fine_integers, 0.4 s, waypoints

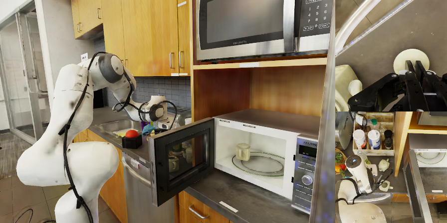R 602 211 33, 3 -4 -100, 75 66 0, 10. Camera -231 -559 504, 74 65 -19, 65 -76 -4
60181,21064,3271,12679,28221,-384,956

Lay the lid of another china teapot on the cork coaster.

59919,20985,3300,12699,28270,-392,41
